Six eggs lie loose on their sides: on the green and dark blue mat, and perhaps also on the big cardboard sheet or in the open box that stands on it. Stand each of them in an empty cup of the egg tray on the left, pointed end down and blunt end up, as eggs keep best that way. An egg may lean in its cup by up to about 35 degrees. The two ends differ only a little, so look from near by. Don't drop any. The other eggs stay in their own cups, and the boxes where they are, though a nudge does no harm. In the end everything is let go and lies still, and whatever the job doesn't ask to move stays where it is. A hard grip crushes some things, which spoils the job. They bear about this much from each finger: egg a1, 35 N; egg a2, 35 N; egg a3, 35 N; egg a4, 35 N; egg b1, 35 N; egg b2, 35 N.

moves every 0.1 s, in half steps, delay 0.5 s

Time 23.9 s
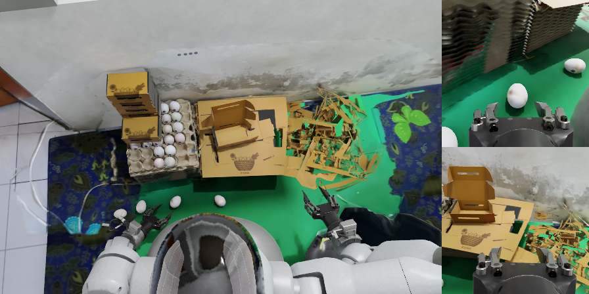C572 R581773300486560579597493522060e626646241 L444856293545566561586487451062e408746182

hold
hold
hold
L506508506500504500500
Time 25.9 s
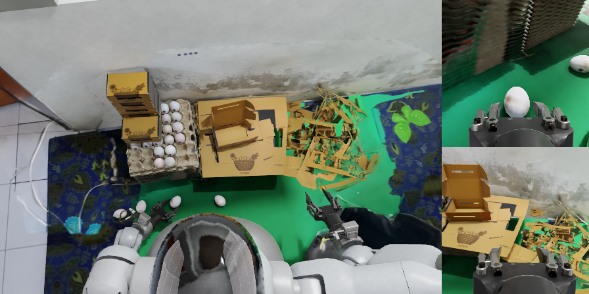C572 R582773298488561578598493520060e625645238 L451866301547566559584486448051e409754193

L500500500500500500494
L498486498500500500504
L496474494500502500500
L490456497509520513500
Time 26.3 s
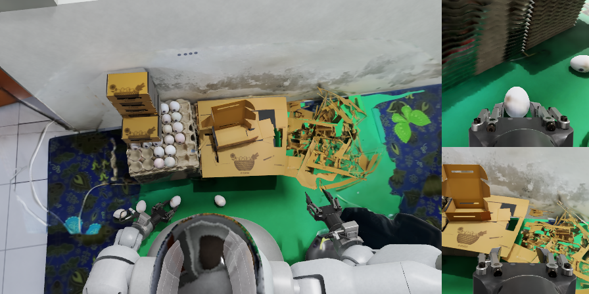C572 R582773298488561578598493520060e625645238 L451866301547566559584486448042e409754193

L482446501516538525500
L479430514523554534500
L477420520527566540500
L476412526527570542500
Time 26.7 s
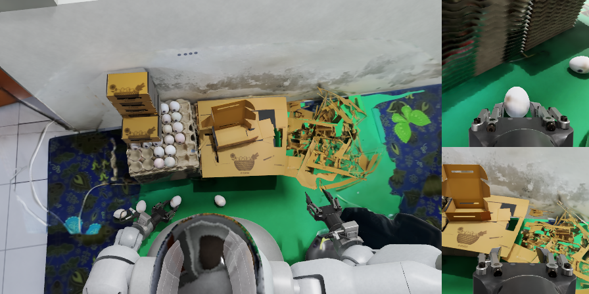C572 R582773298488561578598493520060e625645238 L451864301547566559584486448042e408753192

L476412526525568544500
L478412528525568546500
L480412528526568548500
L478412530526568550500
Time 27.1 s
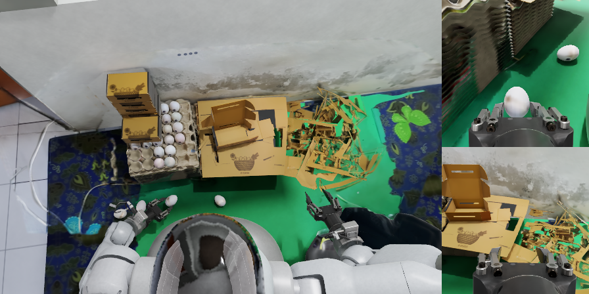C572 R582773298488561578598493520060e625645238 L446854302550569552566509425042e396746194

L480410530526566550500
L480412534526564554500
L483414535526562554500
L485418543526560556500
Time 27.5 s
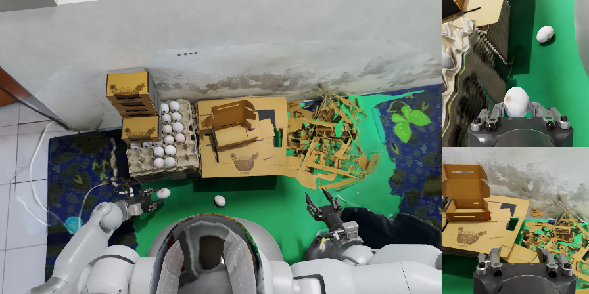C572 R582773298488561578598493520060e625645238 L438837307548578541514539409042e376733205

L481424547526560558500
L486438553526558558500
L486454557526556558500e507524538
L494484555522546551500
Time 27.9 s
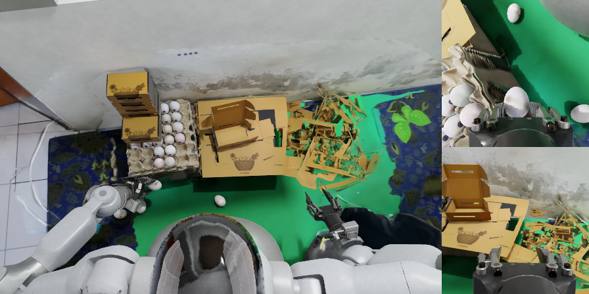C572 R582773298488561578598493520060e625645238 L431820315532587537456548424042e363717220

L496508550517536545500
L496520532510524531500
L495518518505514520500
L495510508501506510500
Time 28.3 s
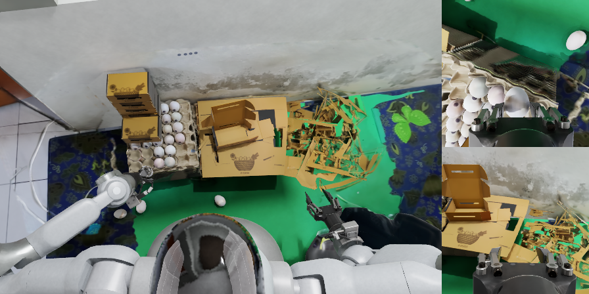C572 R582773298488561578598493520060e625645238 L425806327510589545413529461042e359711233

L498504500
hold
hold
hold
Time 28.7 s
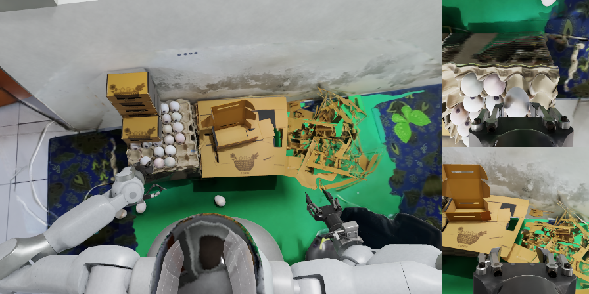C572 R582773298488561578598493520060e625645238 L424805336497584554401505486042e363721236

hold
L498508500
L498518498
L500534496
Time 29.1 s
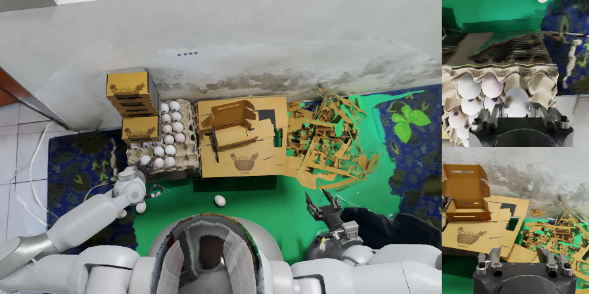C572 R582773298488561578598493520060e625645238 L424806336496584554401503487042e364723237

L502546494
L500544494
L500538496
L500524498
L502516498
L500506500502500500514
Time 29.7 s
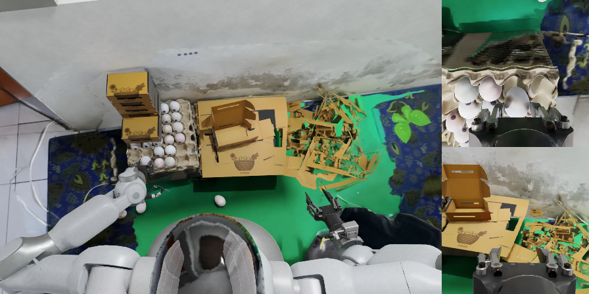C572 R582773298488561578598493520060e625645238 L424810337495584555401502487042e365724236

L500506500500500500507
L500506498
L502504498
hold
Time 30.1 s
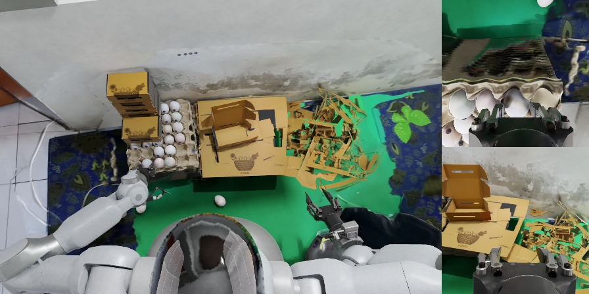C572 R582773298488561578598493520060e625645238 L423816336495584554401502487042e366727236

hold
hold
hold
L502488496
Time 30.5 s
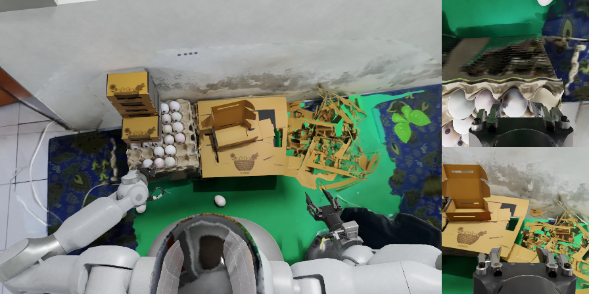C572 R582773298488561578598493520060e625645238 L423817336495584555401502487049e366728236

L501474492
L503452486498500498500
L505438482496498496500
L544462469483494481513
L585496452468490468513
L605530452461482467509
L607548460462478469500
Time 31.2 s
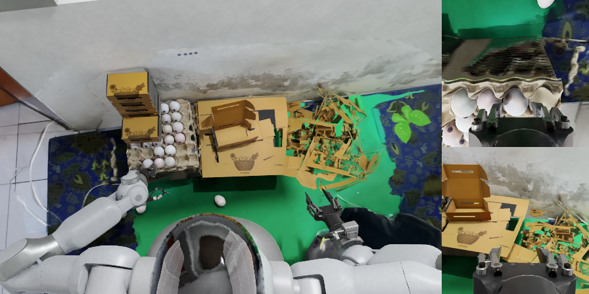C572 R582773298488561578598493520060e625645238 L424814335495584553401503487049e366727236

L609564458460476475500
L605568460461476483500
L611570462463476491500
L607570462466476497500
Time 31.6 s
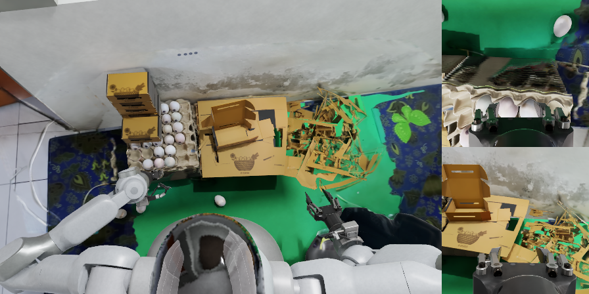C572 R582773298488561578598493520060e625645238 L435811326506593537403515479060e367728237

L609572462470478502500e589552562
L606574464475478508500e585538566
L604576470483478515500
L606578472487478519500
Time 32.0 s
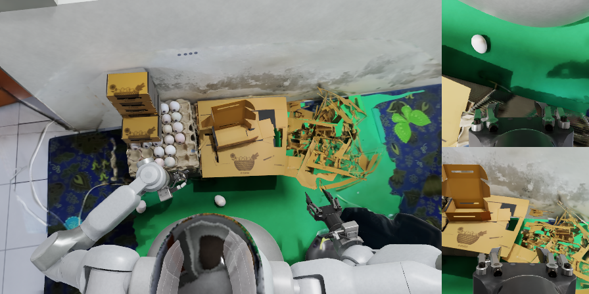C572 R582773298488561578598493520060e625645238 L458824317518598512412521457061e384748243

L594566475490480525500e599508587
L575552482494482531500e580476627
L540532501500492526500
L524520498499496518500
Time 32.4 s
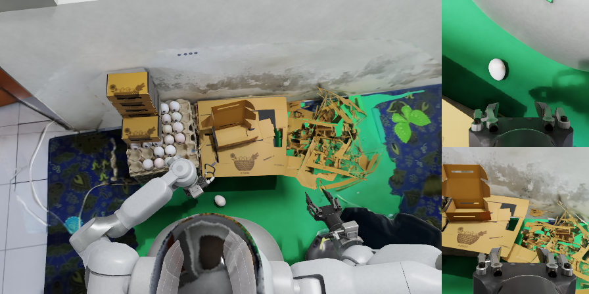C572 R582773298488561578598493520060e625645238 L480838309515599496421509440061e404760255

L504512500499496510500e519482541
L498504502e506490522
L496502502
L496502500
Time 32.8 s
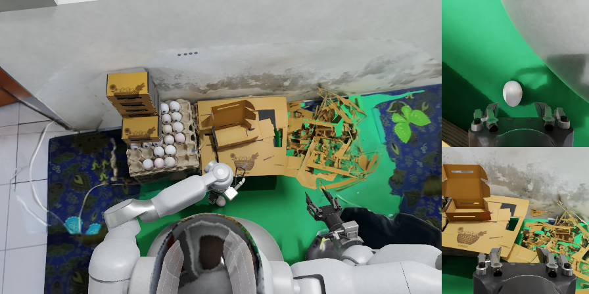C572 R582773298488561578598493520060e625645238 L500848305499600492430493429061e423762270

L496500502
L496500502
hold
hold
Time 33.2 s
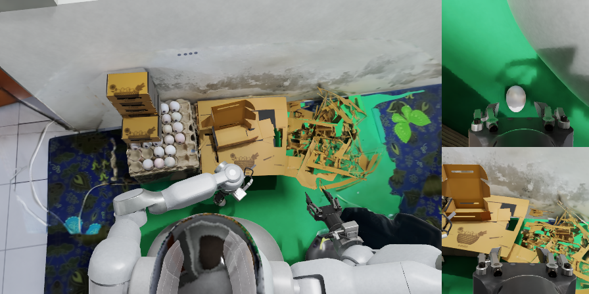C572 R582773298488561578598493520060e625645238 L502850304493599491431489428061e428759278

hold
L500512500
L502524498
L499546492
L499560486e511496509
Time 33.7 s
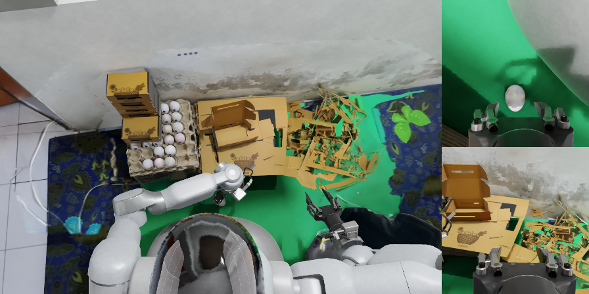C572 R582773298488561578598493520060e625645238 L501850304493599491432489428061e428759278

L495558486e507492516
L490548499
L496532498
L500520494
L502510494498500500494e503492514
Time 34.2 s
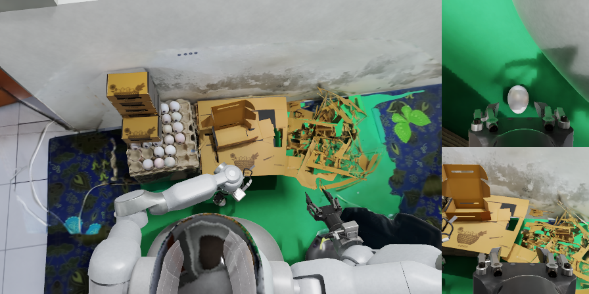C572 R582773298488561578598493520060e625645238 L502856304494599491432490428061e429760278

L502506494500500500494e501490518
L498502504502502502487
L498500500500500500487
L502500498500500500487
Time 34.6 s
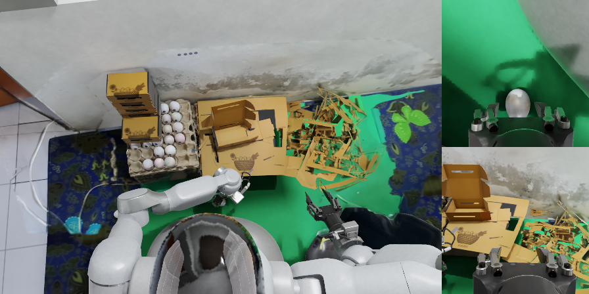C572 R582773298488561578598493520060e625645238 L500865304493599491432489427061e430759279

L500500498500500500487
L500500498500500500491
L502500500500500500494
L502500500500500500494
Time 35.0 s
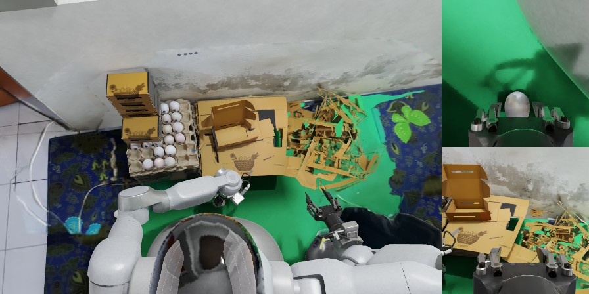C572 R582773298488561578598493520060e625645238 L501866303493599491432489428050e431758281

L502488500500500500494
L502474500500500498504
L496462504501490484500
L488456507504480470500
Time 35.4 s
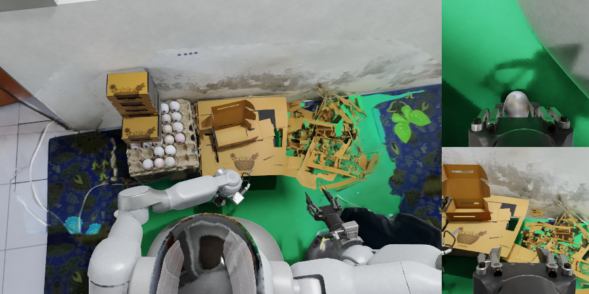C572 R582773298488561578598493520060e625645238 L501866303493599491432489427041e430758281

L467450510507472461500
L456444507507466455500e354478419
L439440515508462451500
L431436517509462453500
L419432518511458455500
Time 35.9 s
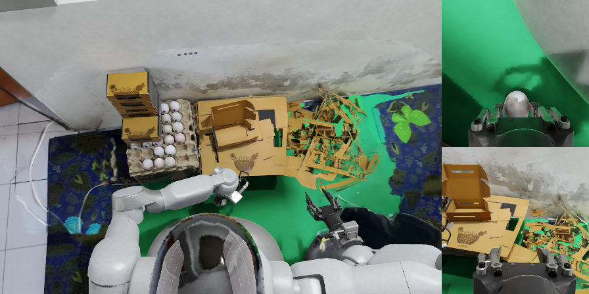C572 R582773298488561578598493520060e625645238 L500861303501600492435494424041e423757279

L417426522513454453500
L405422521513452453500
L397420524513450455500
L393420524513448457500e437400408
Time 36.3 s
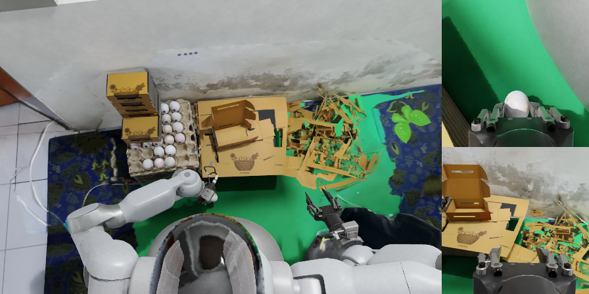C572 R582773298488561578598493520060e625645238 L490851306534594501458516411041e394751262

L393418524513446457500e452406423
L391420522513446457500
L389422524513446459500
L387430524511446461500
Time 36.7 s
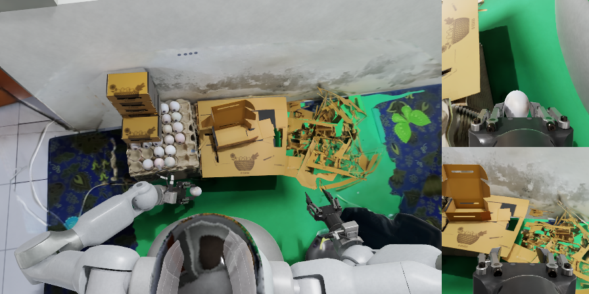C572 R582773298488561578598493520060e625645238 L473836310560576525500532405041e372735239

L388430528511444461500
L384440535513440459500e511500437
L383450539513438457500e530534416
L389482546511438461500
